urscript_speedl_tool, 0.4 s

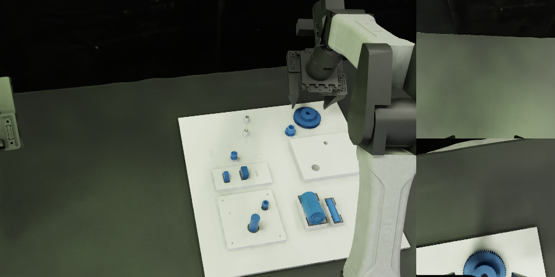R 239 664 634, 0 93 36, 100 0 -1, 70. L -323 499 383, -15 72 68, 98 0 21, 73. Camera 714, 1 78 63, 100 -2 0

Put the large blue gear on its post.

speedl(in_tool([-0.010, 0.000, 0.010, 0.00, -0.02, 0.00]), a=5) # right
rq_move(17) # right
speedl(in_tool([0.000, 0.000, 0.000, 0.00, 0.00, 0.00]), a=5) # left
rq_move(3) # left
